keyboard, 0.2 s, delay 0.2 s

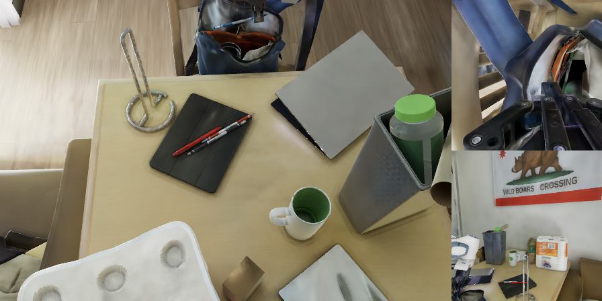R 95 872 891, 12 95 29, 1 29 -96, 6. Camera 974, 0 89 46, 100 0 0

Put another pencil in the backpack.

> d1 f27 k2 e1 l4 x6
